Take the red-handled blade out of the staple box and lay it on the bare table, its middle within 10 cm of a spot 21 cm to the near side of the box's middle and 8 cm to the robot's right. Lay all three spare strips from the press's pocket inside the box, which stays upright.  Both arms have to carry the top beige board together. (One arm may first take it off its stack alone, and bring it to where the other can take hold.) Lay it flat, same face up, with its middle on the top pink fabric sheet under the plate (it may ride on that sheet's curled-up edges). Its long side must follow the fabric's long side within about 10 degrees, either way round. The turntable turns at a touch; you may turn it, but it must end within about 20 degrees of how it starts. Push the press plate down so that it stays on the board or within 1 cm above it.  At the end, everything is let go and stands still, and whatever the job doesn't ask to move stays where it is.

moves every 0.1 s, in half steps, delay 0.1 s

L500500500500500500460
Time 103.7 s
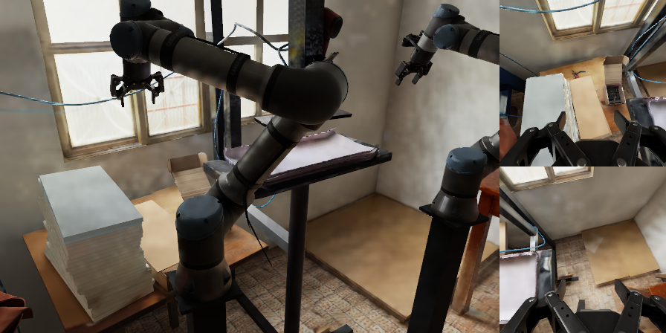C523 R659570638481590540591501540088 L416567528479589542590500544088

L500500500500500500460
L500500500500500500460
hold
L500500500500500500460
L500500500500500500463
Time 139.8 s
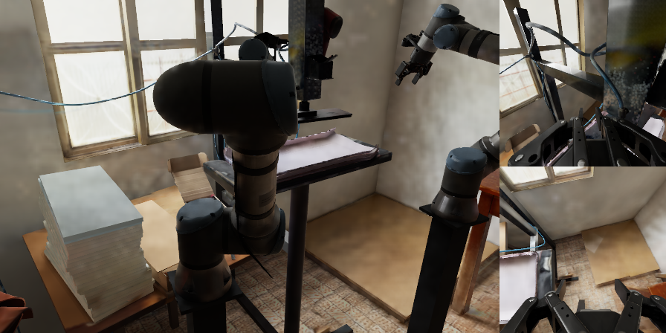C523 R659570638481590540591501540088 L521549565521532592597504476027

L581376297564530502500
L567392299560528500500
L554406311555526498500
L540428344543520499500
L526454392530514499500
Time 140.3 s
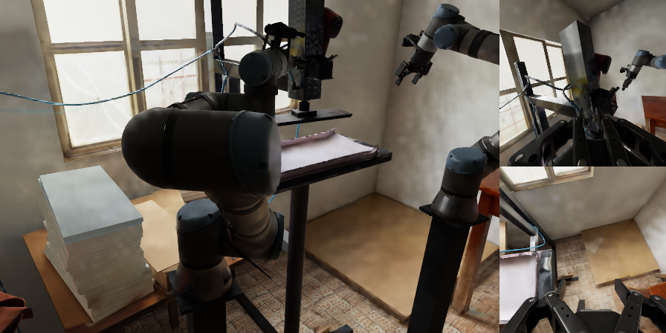C523 R659570638481590540591501540088 L533530536536501593592514465027

L516474435518508500500
L508488466509504500500
L504494482
L502498492
L500500496
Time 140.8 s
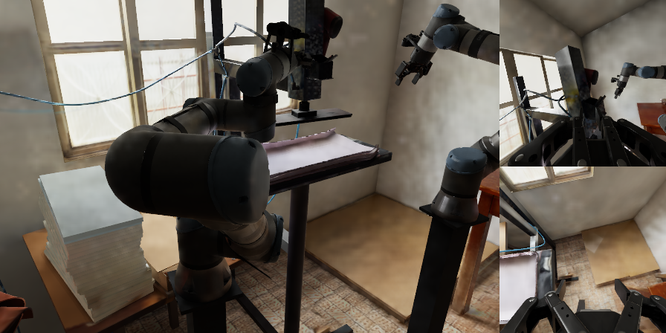C523 R659570638481590540591501540088 L536526525540492591591517462027

hold
hold
L502500505
L504494520501498507500
L509488542504494515500
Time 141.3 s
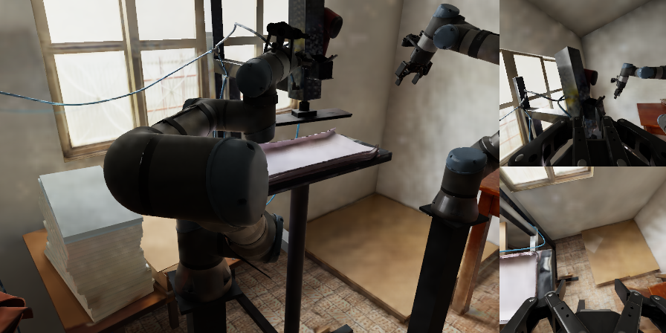C523 R659570638481590540591501540088 L536526525540492591591518462027

L520480565507488523500
L535478588507484532500
L557484603508480539500
L580498610509478546500
L606514607508478553500
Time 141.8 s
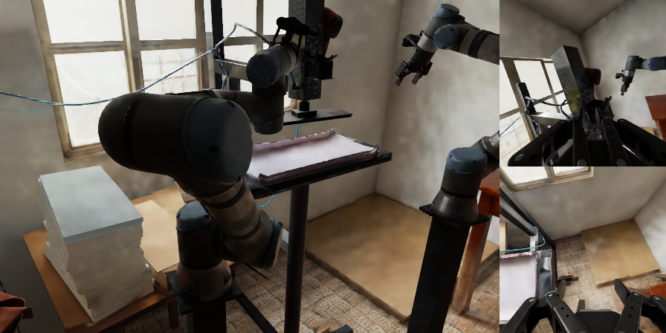C523 R659570638481590540591501540088 L539523535535494593590530468027

L625532594509478555500
L639546576507480554500
L640554555507482550500
L627556535506484543500
L600546519504488533500
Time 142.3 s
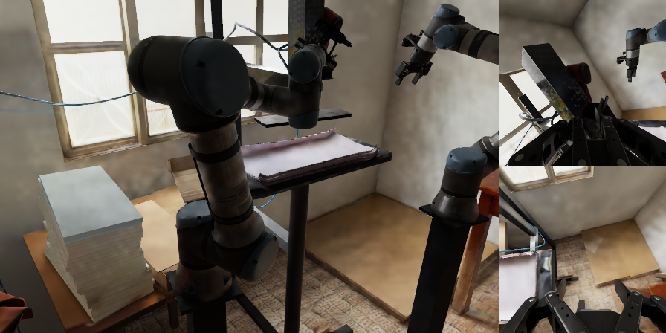C523 R659570638481590540591501540088 L556528548526498597581555479027

L566532510503492521500
L540520504500496513500
L521510502499498506500
L511504501
L506502501
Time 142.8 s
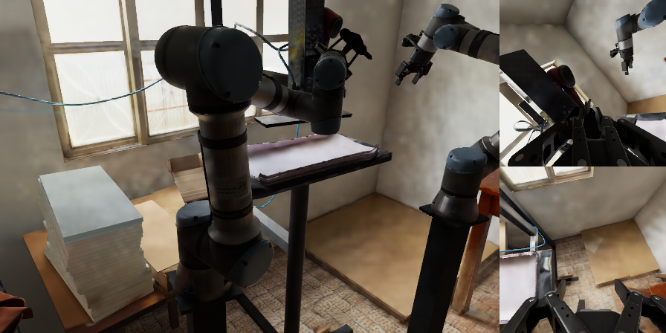C523 R659570638481590540591501540088 L566533550522500598575564483027

L504502502
hold
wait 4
L507498530
L518496587
L523494618
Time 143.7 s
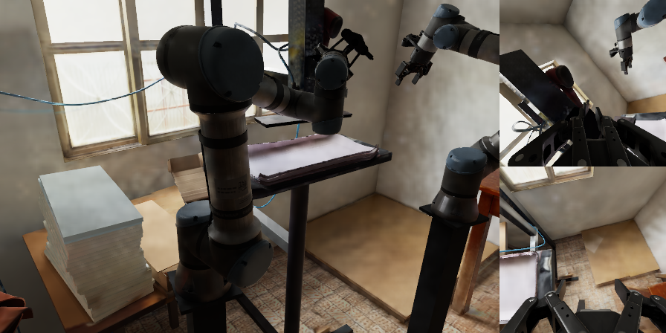C523 R659570638481590540591501540088 L567533551522500598574565483027

L518496604
L512498575
L506498543
L503500521
L499500511
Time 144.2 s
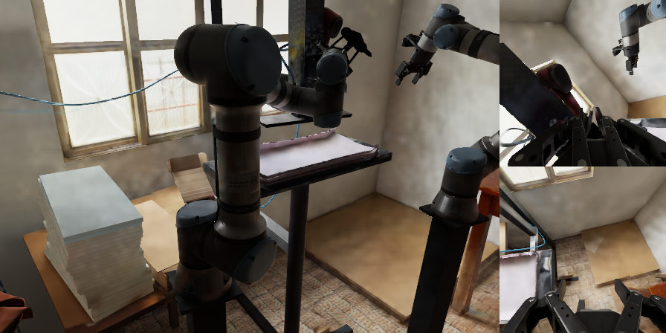C523 R659570638481590540591501540088 L570532564522500598575564483027

L499500506
hold
hold
hold
L499500497500500500474
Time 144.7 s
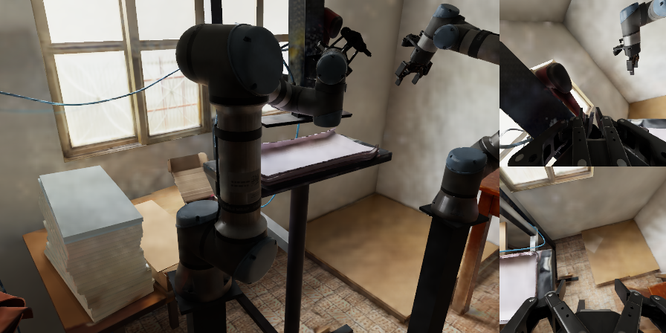C523 R659570638481590540591501540088 L570532565522500598575564483027

L499500497500500500474
L501500498500500500474
hold
L501500498500500500486
L501500498500500500487
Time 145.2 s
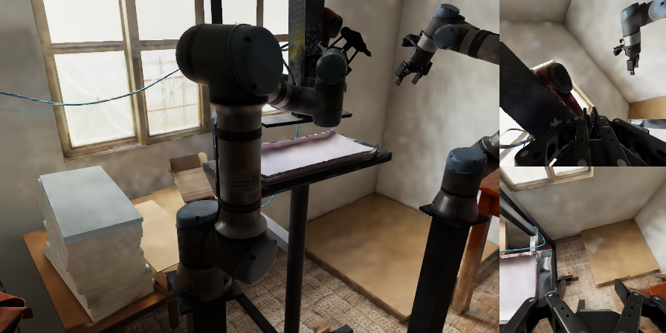C523 R659570638481590540591501540088 L570532565522500598575564483014

L523476498500500500487
L569422491
L613366477
L623354471
L599382475
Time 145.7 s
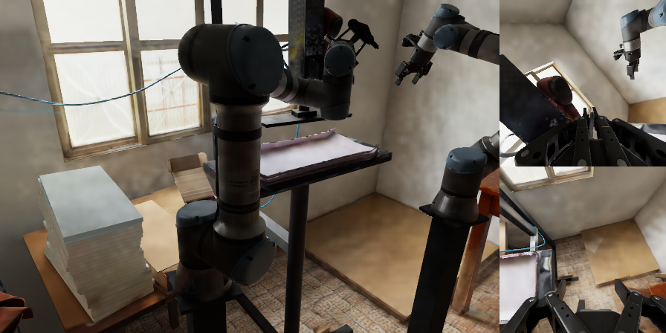C523 R659570638481590540591501540088 L576525564522500598575564483014

L565420480
L535456488
L518478495
L507490499
L504496500
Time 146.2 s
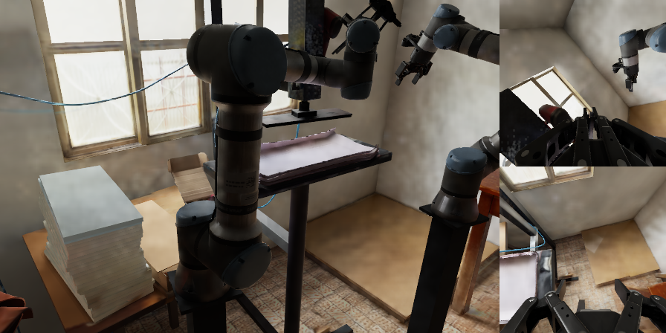C523 R659570638481590540591501540088 L586513561522500598575564483013

hold
hold
L497504501
L497504501
L497502501
L497502501
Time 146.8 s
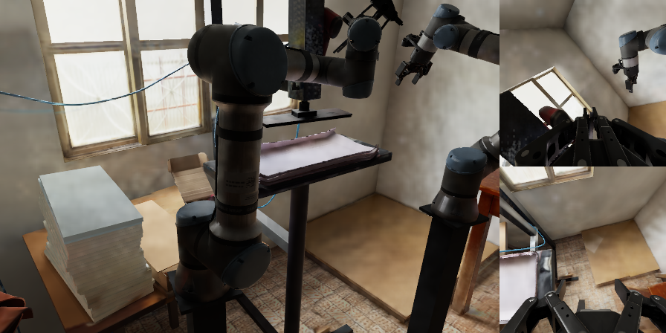C523 R659570638481590540591501540088 L587512561522500598575564483013

hold
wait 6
L496500494502500505490
L484502474510502516490
L469506449518506531490
L453510424527508544490
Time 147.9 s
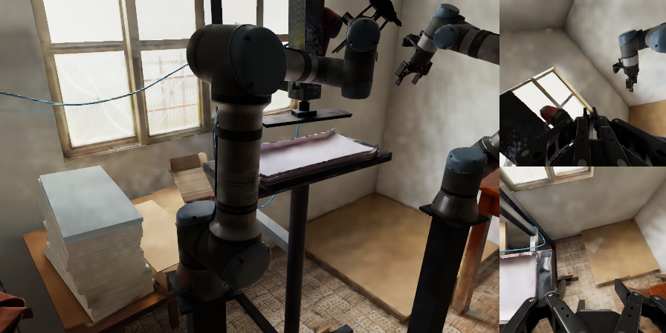C523 R659570638481590540591501540088 L586512560522499598573566484013

L442514405534508554490
L439516401534506554490
L447514417528504547490
L463512440520504532490
L478508463513502520490
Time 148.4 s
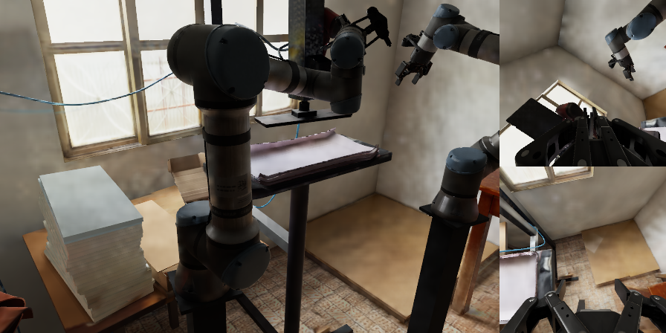C523 R659570638481590540591501540088 L578514548526491596554584493013

L490504480508502511490
L496502489504500506490
L498502495
hold
hold
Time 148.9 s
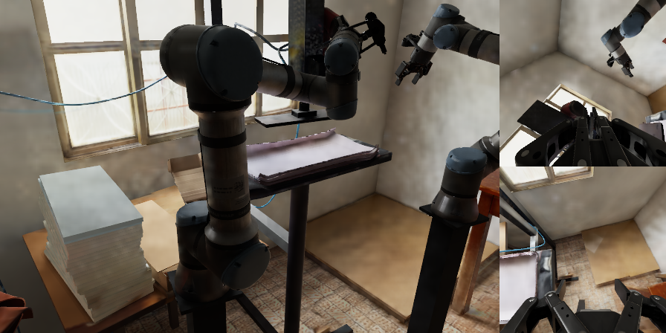C523 R659570638481590540591501540088 L576514545528488595548588497013

L483506507497498501490
L432518525489492499490
L361540544479482498490
L284572555466470497490
L311566546469474496490
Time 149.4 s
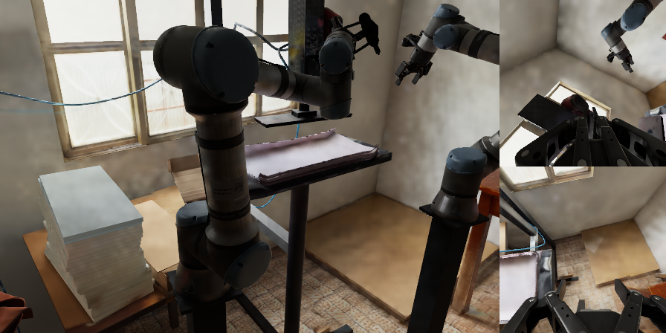C523 R659570638481590540591501540088 L568516547525492597548588495013

L270598533461466494490
L251630513454460489490
L298610504463468489490
L293632486460464485490
L315636474463464484490
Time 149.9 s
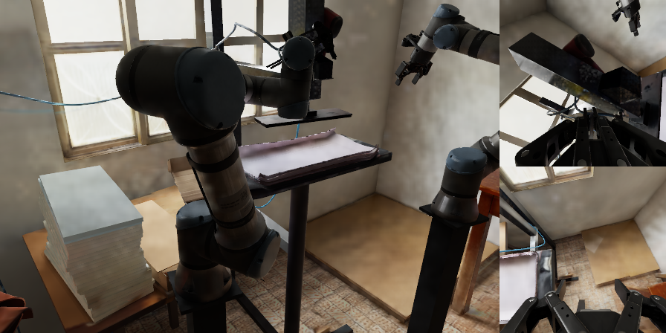C523 R659570638481590540591501540088 L535531551508511599552584486013

L345622471468468484490
L392592476477476489490
L434558486485484490490
L464532491492492494490
L484516497495496496490
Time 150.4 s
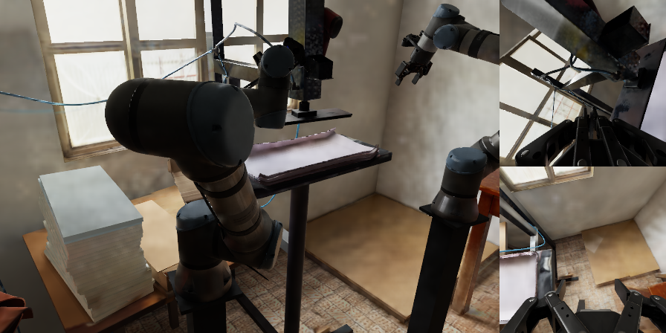C523 R659570638481590540591501540088 L514546548495525597559578483013

L491508500
L496504500
hold
hold
hold
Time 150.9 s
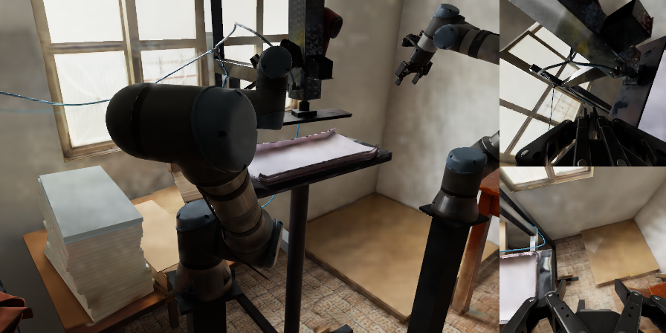C523 R659570638481590540591501540088 L512548548494527596561577482013

L497510516496498500490
L478544554482488496490
L447596610462476486490
L399658662442458474490
L407642641448464475490
L358692660433448463490
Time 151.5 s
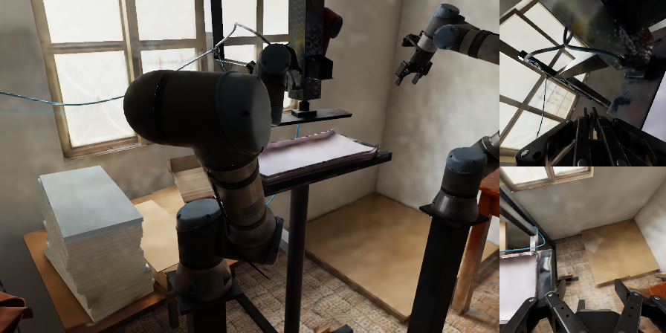C523 R659570638481590540591501540088 L507558559488540591566571478013

L386648616450460471490
L335700624436442458490
L368656589451454467490
L315708588437434452490
L354662562451448463490
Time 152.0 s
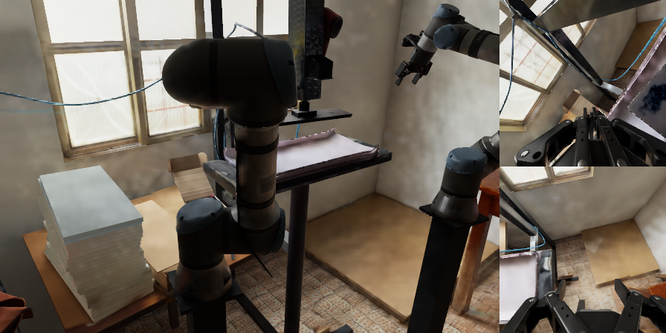C523 R659570638481590540591501540088 L487584578477568569583551478013

L309706550440430449490
L352656530455444460490
L322688514448430450490
L312696493446422447490
L350658489457436457490
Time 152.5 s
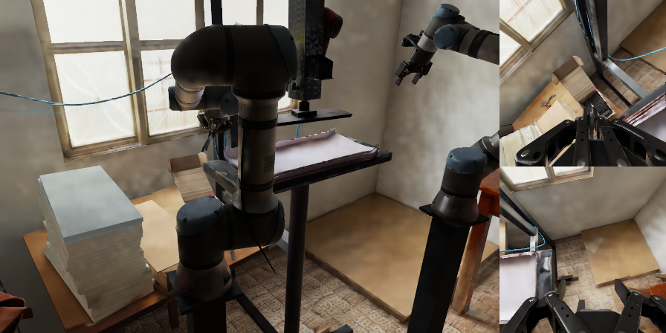C523 R659570638481590540591501540088 L461611585478589539597525497013

L358648477458436458490
L392614476467450466490
L425578481478464476490
L454548489487478485490
L476526495493488492490
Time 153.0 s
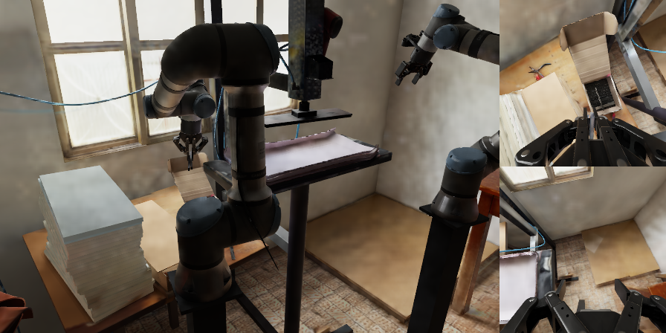C523 R659570638481590540591501540088 L442632582489598515597507524013

L489512499497496496490
L496506500
hold
hold
hold
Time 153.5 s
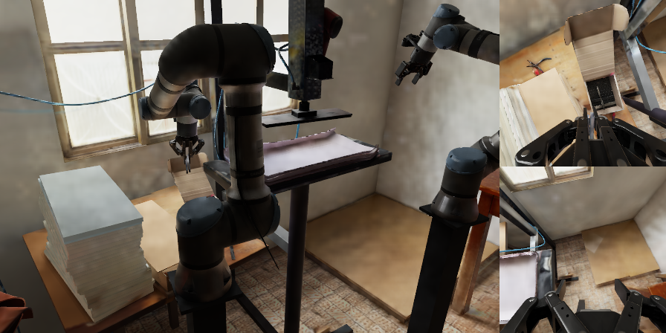C523 R659570638481590540591501540088 L439635582491599513596505527013

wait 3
L503514508499498497490
L510554529495490487490
L524616556492480471490
L539684579486470455490
L556744592481460442490
L547704572485466453490
